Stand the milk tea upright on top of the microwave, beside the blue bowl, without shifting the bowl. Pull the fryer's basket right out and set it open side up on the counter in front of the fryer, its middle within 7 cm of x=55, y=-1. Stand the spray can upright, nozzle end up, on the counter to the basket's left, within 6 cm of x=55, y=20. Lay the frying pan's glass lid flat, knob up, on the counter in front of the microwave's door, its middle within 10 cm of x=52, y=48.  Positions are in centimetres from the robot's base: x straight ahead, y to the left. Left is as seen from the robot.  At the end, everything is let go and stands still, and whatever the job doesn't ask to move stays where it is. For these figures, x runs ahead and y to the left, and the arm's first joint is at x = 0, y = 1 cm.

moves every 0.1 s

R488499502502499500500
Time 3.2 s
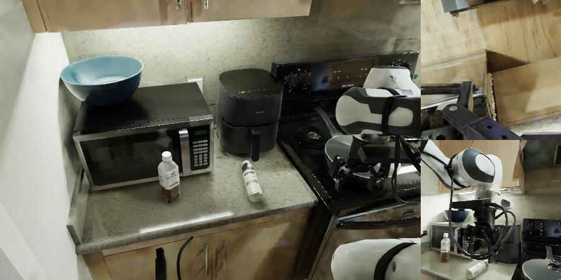C537 R603650391500599484400500500088e594552287

R476499505503499500500
R452497510507498501500
R433495514510498501500
R421494516513498501500
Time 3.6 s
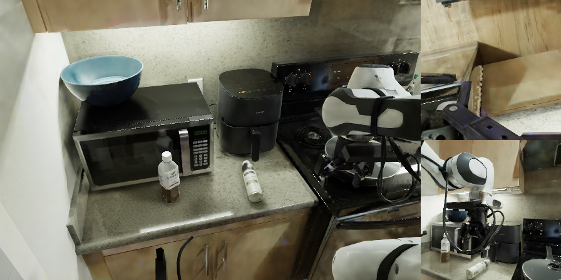C537 R593650394499599487400499497088e595552286

R417494515514498501500
R417494515514498502500
R418494515514498502500
R418494516514498502500
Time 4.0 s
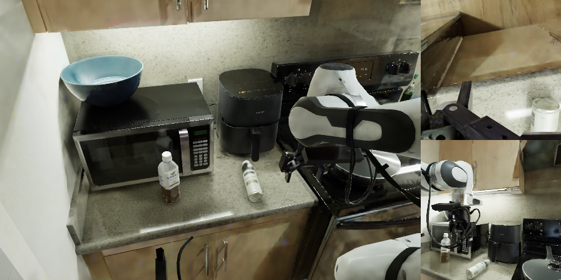C537 R565648399499600502400499493088e597553286

R418495517513498502500
R417496518512498502500
R416496519512498503500
R414495521511498503500
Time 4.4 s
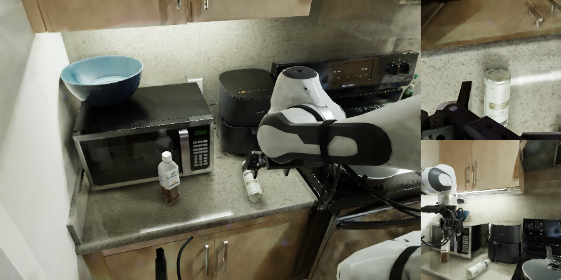C537 R542646403498599517401500489088e595551289

R412494521511498503500
R411494522510498503500
R411495522510497503500
R411495524510497502500
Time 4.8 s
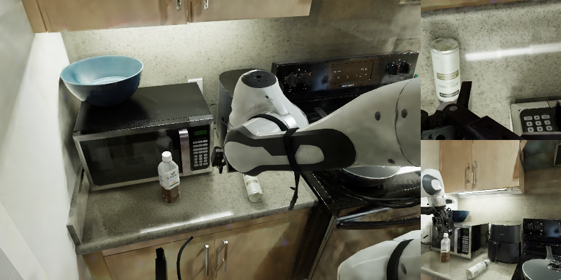C537 R520644407495596527401499486088e590548296

R412495525511497502500
R413495527511498502500
R413495527510498502500
R419496526509498502500
